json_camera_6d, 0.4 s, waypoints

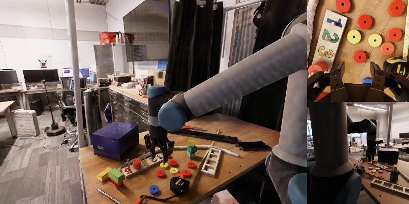R 24 234 651, 3 97 24, 81 12 -57, 50. Camera 471, -3 -97 -24
{"arm": {"position": [0.024, 0.234, 0.651], "rotation": [0.579, -0.215, 0.786, 0.815, 0.115, -0.568], "gripper": 0.050}}

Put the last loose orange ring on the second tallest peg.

{"arm": {"position": [0.106, 0.263, 0.627], "rotation": [0.332, -0.240, 0.912, 0.943, 0.056, -0.328], "gripper": 0.045}}
